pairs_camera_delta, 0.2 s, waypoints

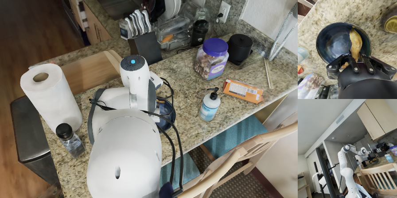R -22 61 876, 7 48 87, -99 -3 10, 30. Camera 788, 0 -61 -79

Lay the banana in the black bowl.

position x=+7 y=+10 z=+6 rotation rx=+0.7 ry=+0.5 rz=-0.9 grip=+1
